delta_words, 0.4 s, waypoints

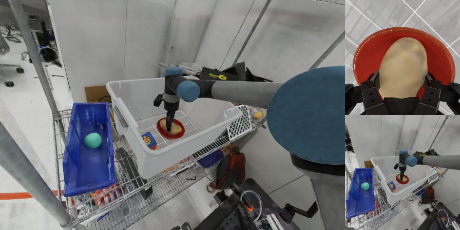R 124 502 525, 20 97 -15, 21 10 97, 60. Camera 571, 17 62 77, 96 -26 0

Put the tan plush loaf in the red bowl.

R right 1 down 20 near 1 tipaway 0 close 38
